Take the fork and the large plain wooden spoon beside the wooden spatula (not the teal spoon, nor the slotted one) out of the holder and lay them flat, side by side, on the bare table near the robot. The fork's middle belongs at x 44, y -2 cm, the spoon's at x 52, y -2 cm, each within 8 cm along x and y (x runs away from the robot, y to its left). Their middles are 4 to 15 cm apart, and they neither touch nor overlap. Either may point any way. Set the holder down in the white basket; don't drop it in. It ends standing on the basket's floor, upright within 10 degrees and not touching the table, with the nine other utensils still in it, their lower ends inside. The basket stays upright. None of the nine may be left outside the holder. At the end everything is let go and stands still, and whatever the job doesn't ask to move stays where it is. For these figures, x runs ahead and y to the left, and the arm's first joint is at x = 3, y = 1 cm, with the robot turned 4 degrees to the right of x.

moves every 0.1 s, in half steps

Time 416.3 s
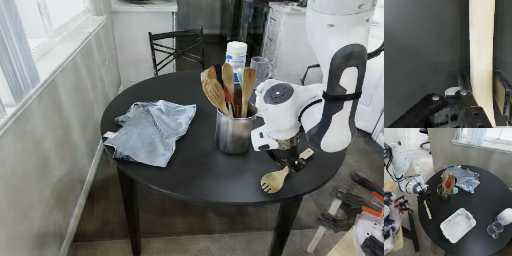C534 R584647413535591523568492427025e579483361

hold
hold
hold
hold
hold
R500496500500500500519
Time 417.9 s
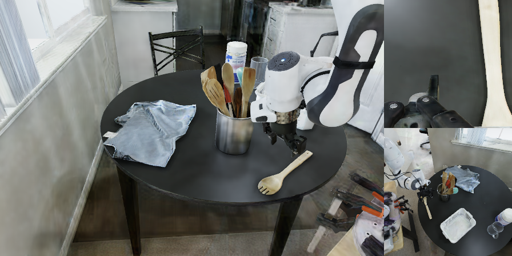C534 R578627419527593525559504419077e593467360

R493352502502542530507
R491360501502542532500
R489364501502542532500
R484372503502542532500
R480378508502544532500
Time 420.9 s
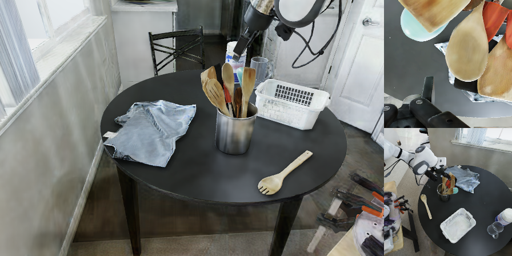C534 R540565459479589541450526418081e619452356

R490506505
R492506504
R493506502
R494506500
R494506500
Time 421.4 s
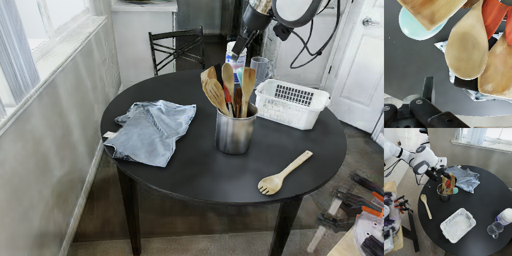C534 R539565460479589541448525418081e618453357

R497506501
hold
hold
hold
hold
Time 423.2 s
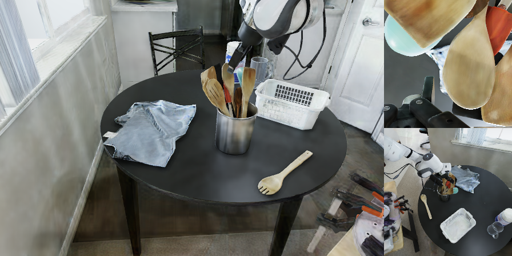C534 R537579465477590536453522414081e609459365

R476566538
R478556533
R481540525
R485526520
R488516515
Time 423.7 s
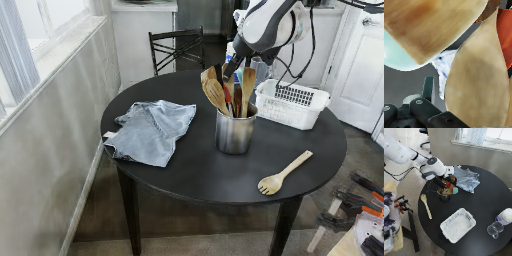C534 R535588469477591536454522414081e604465371

R492508512
R493506508500498500460
R494504506500498500460
R496504505500498500460
R497504503500500500460
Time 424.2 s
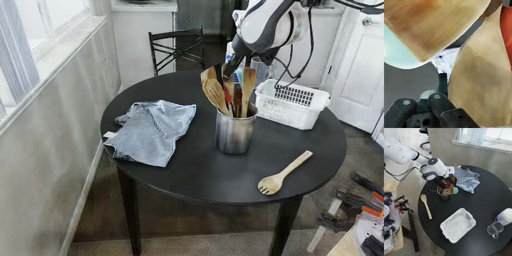C534 R534588470476590536454522414059e603465372

R497504503500500500460
R497504503500500500460
R497504503500500500460
R497504501
R497504501
R497504501
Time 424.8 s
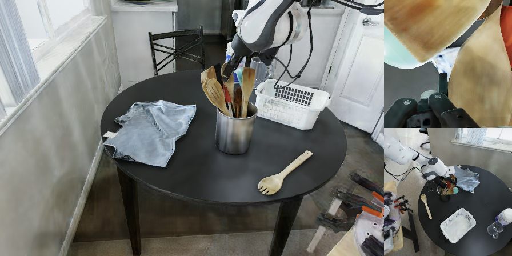C534 R534588471476590536454522414059e603465372

R500504500
R496484501
R493464502
R485430506
R481400506
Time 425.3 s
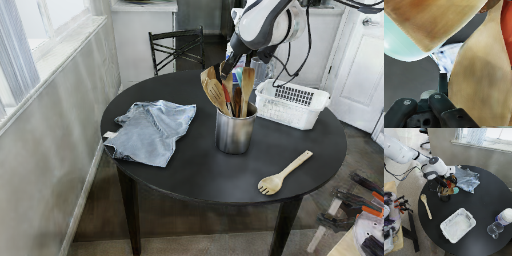C534 R532586472476590536455522414059e603465372

R479374505
R483362500
R489360496
R494364494497504497490
R498366493498506495490
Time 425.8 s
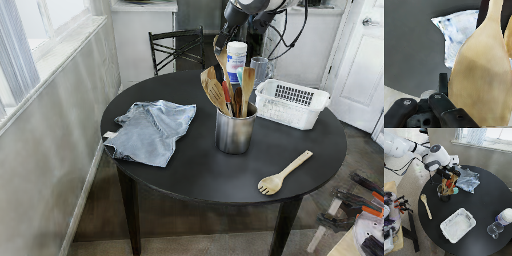C534 R525564475474590536456522413059e608461367

R501368492498506495490
R505364491498506495490
R510360491498506495490
R516356491498506495490
R521354488498506495490
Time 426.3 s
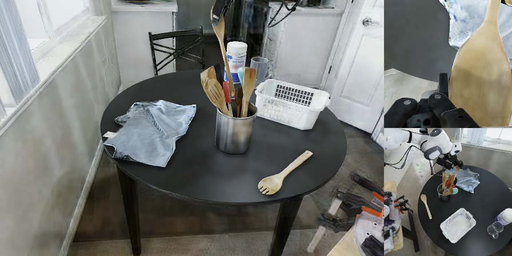C534 R522540476474590536457522413059e613457363

R524376487498508495490
R525396488498508495490
R525436490499508496490
R524466491499508496490
R526486492500508494490
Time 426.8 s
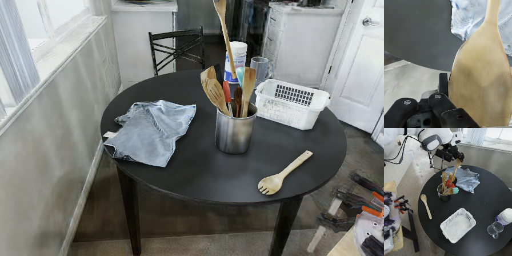C534 R522526476473590535457521412059e616455361

R527492490498508493490
R526492492498508493490
R524490491499508496490
R520488492499508496490
R514488490
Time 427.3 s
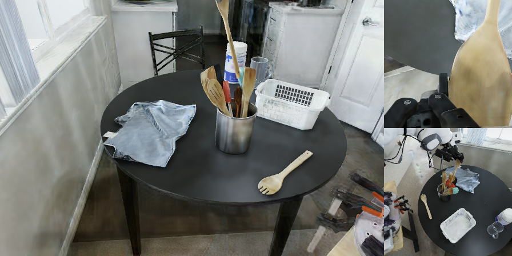C534 R524525476476590536455522414059e616454361

R510492491
R504496493
R503502497
R503506499
R501508498
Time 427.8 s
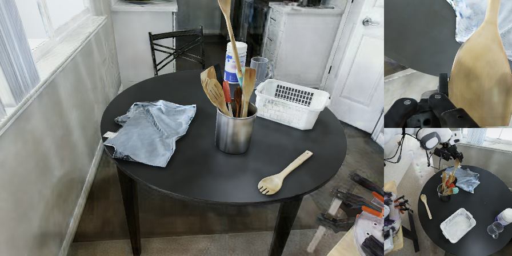C534 R525524475477591536454522414059e617454360

R501504498
hold
hold
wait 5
R505504479501494496490
R516508455502488488490
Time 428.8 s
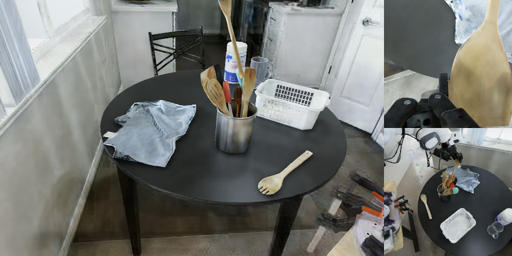C534 R526525474478591536455523414059e618453359

R525512428500482481490
R531514409499478478490
R536516400496478475490
R542522398496476473490
R545528401495476471490
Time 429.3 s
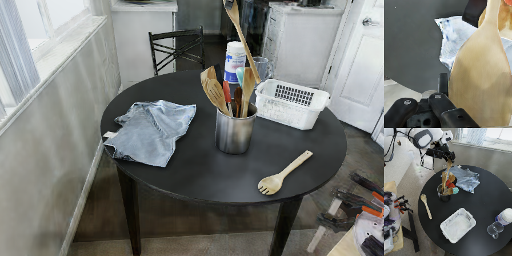C534 R530528459487593534471529409059e624450354

R542530409497476472490
R541538413497476472490
R539546416496474469490
R537544428497474472490
R535550434496474469490
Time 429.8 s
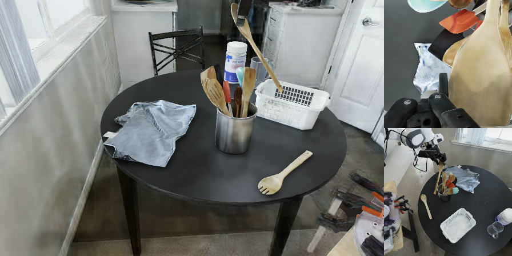C534 R535537444498594533489532406059e629448350

R534556438497472467490
R532554445498474470490
R528562450498474470490
R527566452498472470490
R525564458498474470490
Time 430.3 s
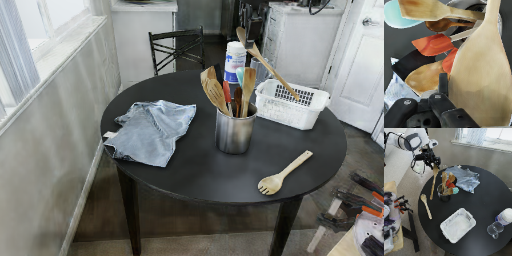C534 R540549433509594533509533406059e629448348

R521572465496474469490
R517578470496474469490
R515584475497476467490
R510590482498476468490
R507594486498476468490
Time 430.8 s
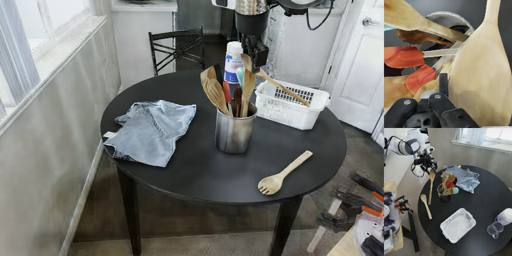C534 R544564425520591535528529409059e624449349

R504598489498476470490
R499572497498482476490
R496574499497482478490
R496578501497480478490
R494588500498476476490
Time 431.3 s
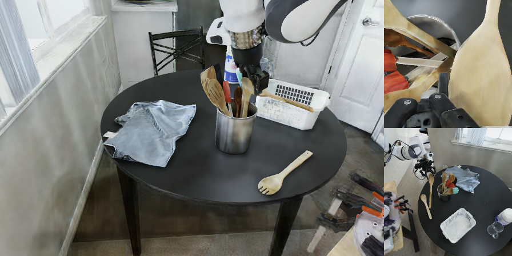C534 R546578422530588538543523413059e615453351

R491574501496480480490
R492580499496480480490
R491584501497480478490
R491592501498478474490
R489576502496482480490
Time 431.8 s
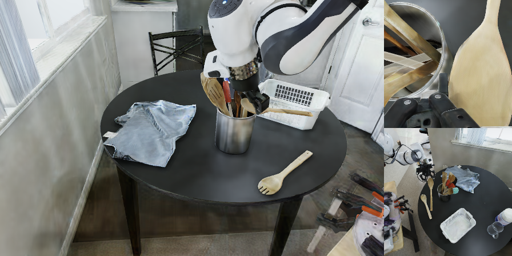C534 R548592419536583542555516418059e606457354

R486580504497482478490
R485584506497482478490
R486594504498478474490
R486578504498484480490
R486584504499482478490
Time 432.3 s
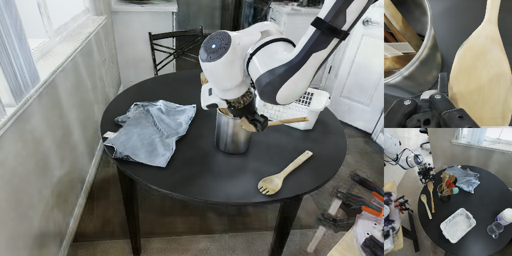C534 R549606417542579545566508425059e595464356

R486588504498482476490
R489598502498480474490
R488580504499484478490
R490586503500484477490
R490588503500482477490
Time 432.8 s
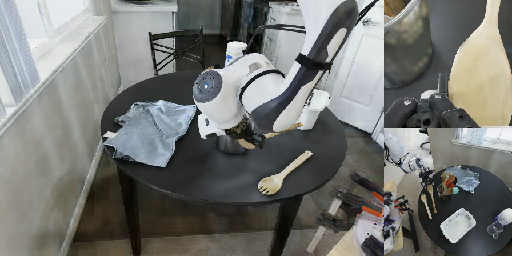C534 R549620415545574550574500433059e585474357

R491598501499480472490
R490578503499486478490
R492576506500490481490
R490570509501492484490
R492564512501494485490
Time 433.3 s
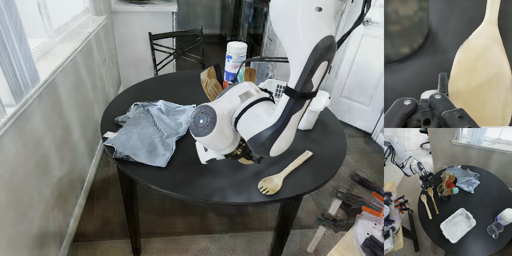C534 R549633413547570554579493439059e577484357

R492560512500494487490
R494548511501496490490
R492542510501498492490
R492536510501500492490
R492534510500500494490
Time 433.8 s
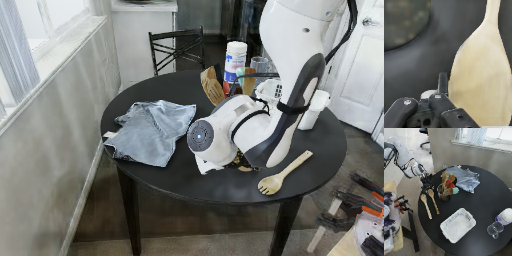C534 R549640413548568555580490441059e573490358

R492532510
R495532509
R495534509
R495532509
R493528508
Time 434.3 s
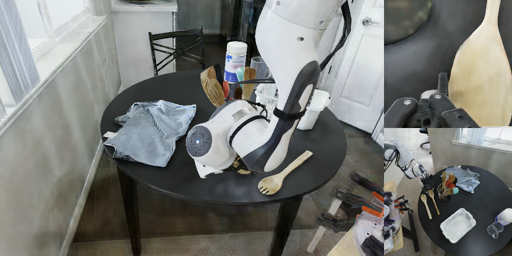C534 R549643413549568555580490441059e572493358

R494522506
R494518506
R496516507
R496514507
R496514507
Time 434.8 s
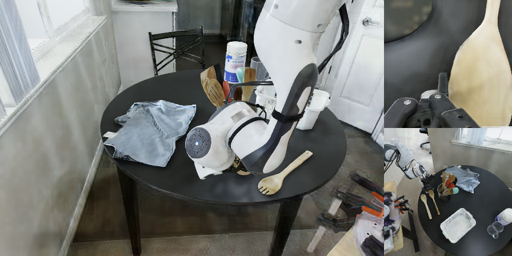C534 R549644414549568555580490442059e571494358

R496514505
R499510504
R501504503
R504500501
R503496499
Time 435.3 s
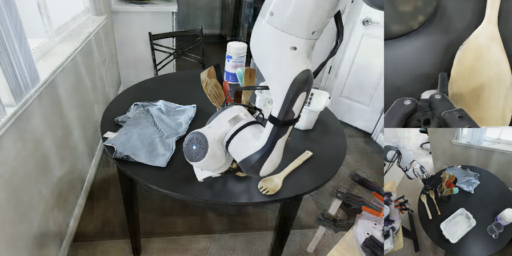C534 R548646414549567556580489442059e570497359

R503496499
R503496497
R503498497
R503498497
R503496497
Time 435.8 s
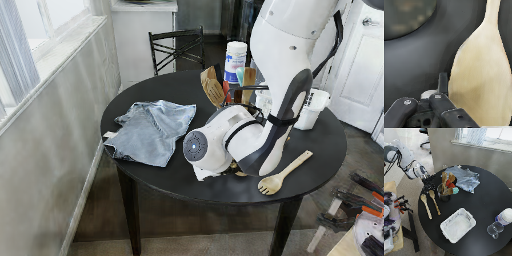C534 R548646414550567555580488441059e571497359

R503496497
R501496498
R501496498
R501496498
R501496498
R501494498500500500518
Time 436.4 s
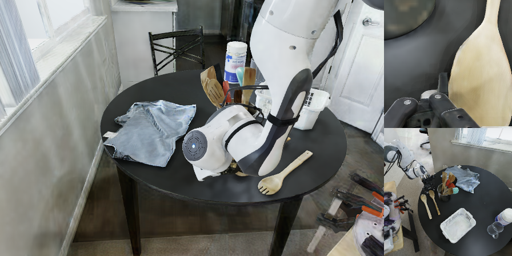C534 R548646414550567555580488441059e571497359

R501494498500500500518
R503494499500500500518
R503494499500500500513
R500470494
R496446488
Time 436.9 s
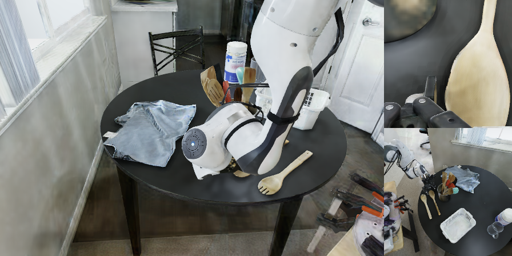C534 R548644414550567555580488441077e572494359

R497408490492504512467
R500376494485508520467
R511360504475512529470
R520358509468514538479
R527366514464516543489
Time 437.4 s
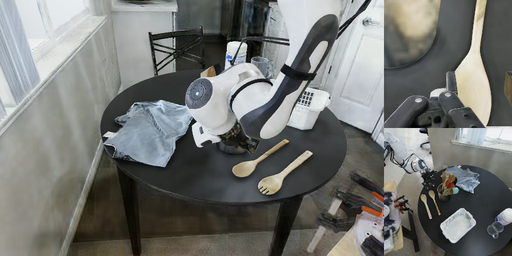C534 R547623416545578544577492437045e585476360

R531372513463516545500
R531384515465514547500
R526392517467514546500
R526406528467514546500
R525418538469514546500
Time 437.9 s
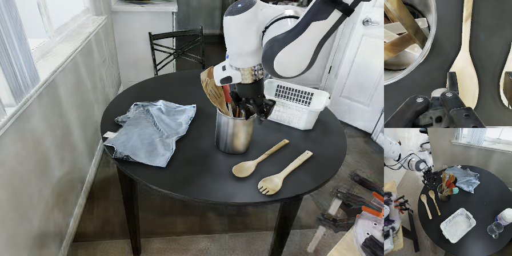C534 R552602421526595519570495429045e608459362

R522444548473512541500
R518468551480508533500
R512486546486506527500
R502498537490504522500
R497502528494504517500
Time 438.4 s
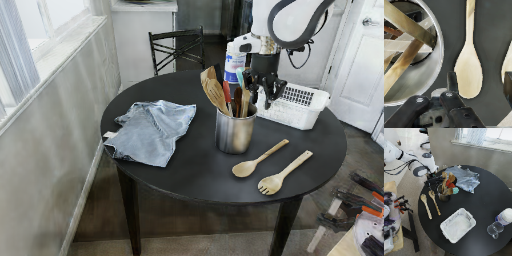C534 R556595429510599504566497425045e617455363

R495504526495504513500
R493504527496502511500
R494504530498502512500
R493504533498502512500
R492504535499504510500
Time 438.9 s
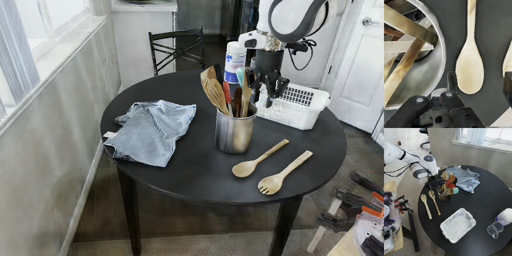C534 R558595431504600500565497424045e619455364

R492504535499504510500
R490506530502502507500
R489508526502502505500
R487510521
R485510520
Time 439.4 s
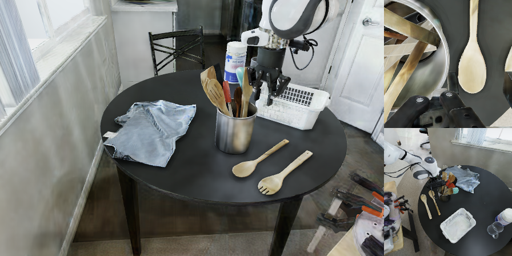C534 R558594433502600499565497424045e619455365

R485510520
R487510521
R487510519
R491510514
R495508509
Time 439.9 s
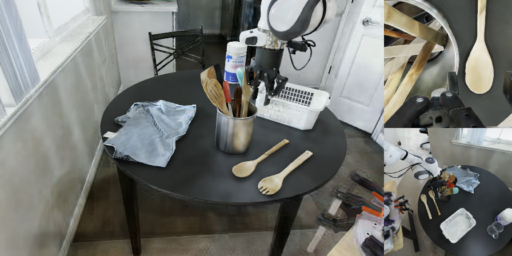C534 R557595435501600500564499423045e618455366

R497504503
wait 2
R501496498
R501496498
R503496497
R503496497
R503496497
R503496497
R503496497
R497518503
R493540508
R488568515
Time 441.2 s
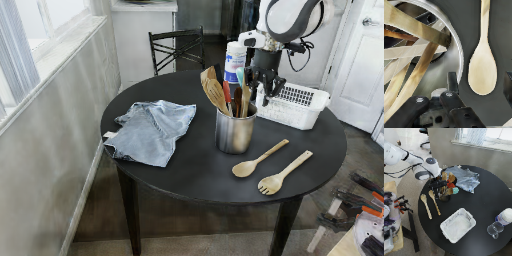C534 R556597436501600500564500423045e617457368

R485594520
R485582518
R486582516
R488576515
R491566514
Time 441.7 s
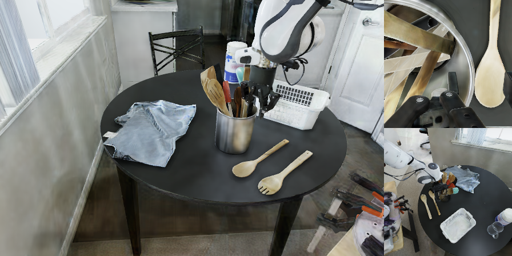C534 R555610437500600500564499423045e612462375

R492560512
R494548511
R494538511
R494528511
R496520511
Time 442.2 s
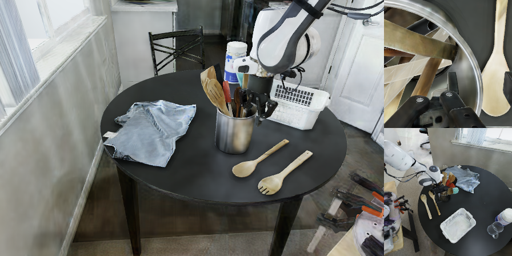C534 R555616437500600499564499423045e609466378

R497516509501498498460
R497514508501498498460
R497512508501498498460
R497512508501498498468
R500512506501498498478
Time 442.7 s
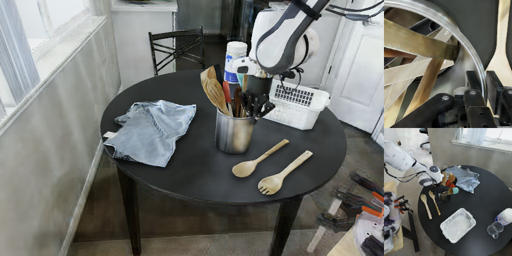C534 R554616438500600499564500423010e608466379

R500510506501498498487
R504510499501498498494
R504510499501500498495
R504510499500500500495
R504510499
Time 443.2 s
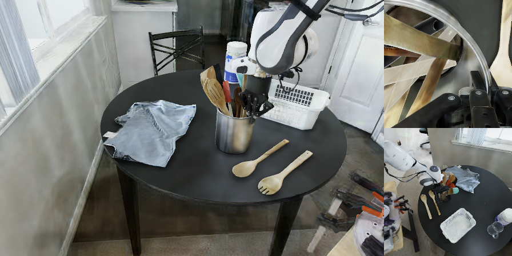C534 R554616438500600500565500424006e608466379

R504510499
R504510499
R504510499
R504490499
R504468499
R504434499503502503495
R504398499505502504495
R508368496505502504495
R510342491507502504495
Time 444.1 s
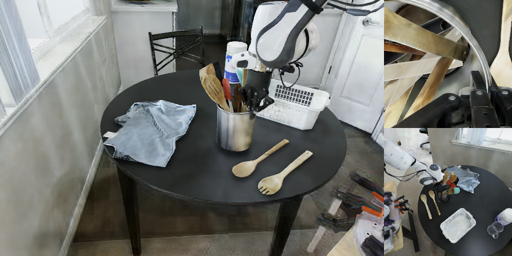C534 R553611439500600501564501424005e610464377

R508358490506500506495
R506352487508500507495
R507350486508500507495
R507360486506500506495
R507370486506500506495
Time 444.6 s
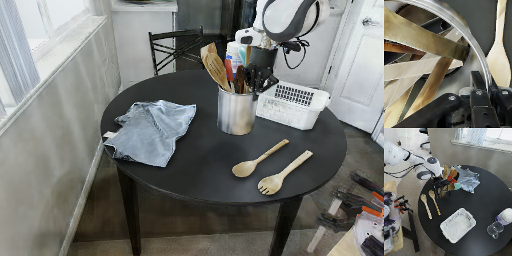C534 R553594440498600503565504424005e617457368

R507398486506500506495
R507422486504500506495
R505440485502500505495
R505448487
R502448488502500505495
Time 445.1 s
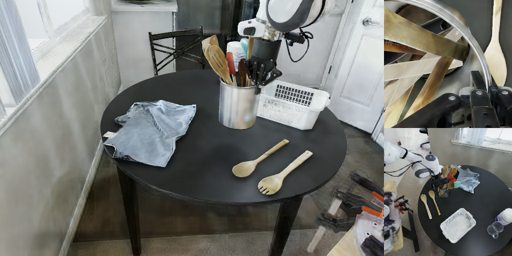C534 R554589439498600504565504424005e620455365

R501446490504500506495
R498446493504500506495
R498450495504502506495
R496460499502502505495
R496472501
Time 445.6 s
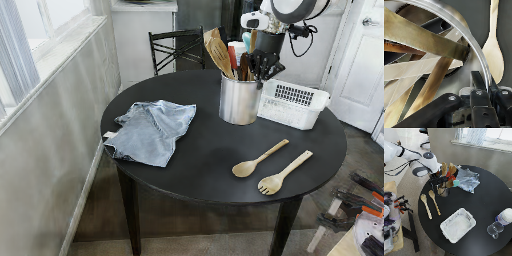C534 R554583438497600505564506424005e623452361

R497488503
R497500503
R497508503
R496510505
R496508505
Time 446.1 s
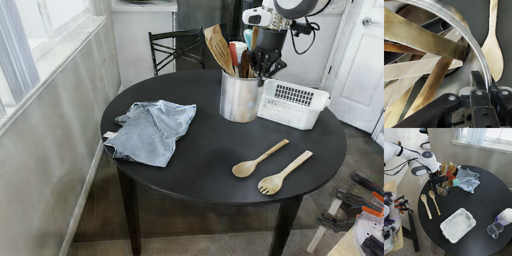C534 R555582437496600505564507423005e624452360

R496508507
R494506506
R494506506
R493502508
R493500508
R494498506
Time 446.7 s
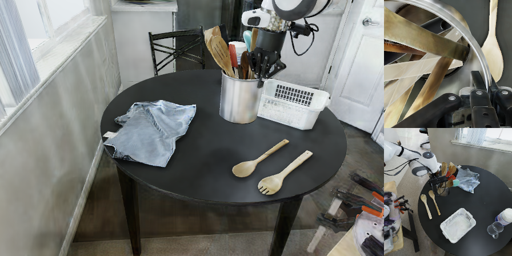C534 R554583438496600505564506423005e623452360

R496498505
hold
hold
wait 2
R520494515
R540488533
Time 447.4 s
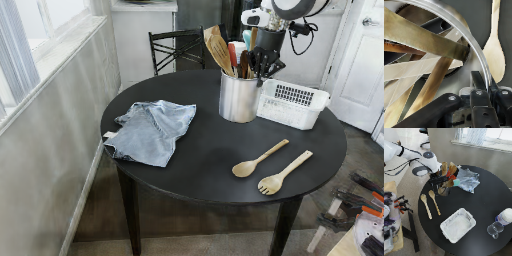C534 R555582439496600505564507424005e623452361

R561482549
R577476558
R582472558
R581470553
R579468548
